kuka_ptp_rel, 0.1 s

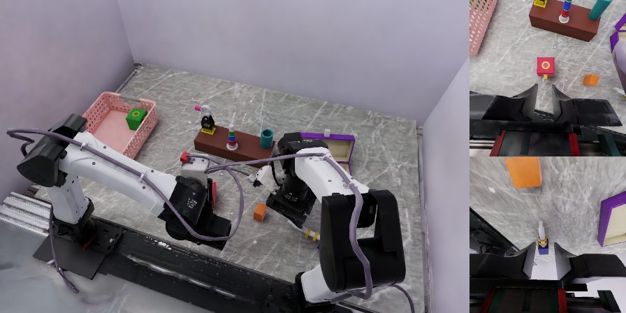R joints 26 82 53 -59 1 -52, 202 -240 71, 3 0 -100, 98 -21 3, 42. L joints -86 106 77 -76 -56 -108, 143 17 115, 82 19 -54, 24 -97 1, 33. Camera -211 -204 799, 59 21 -78, 33 -95 -1

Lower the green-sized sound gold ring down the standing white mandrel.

R: PTP_REL {A1 0.03, A2 -0.04, A3 0.05, A4 0.20, A5 -0.18, A6 0.03}
R: GRIP(41.2)
L: PTP_REL {A1 0.08, A2 -0.32, A3 0.23, A4 -0.09, A5 0.18, A6 -0.21}
L: GRIP(33.6)
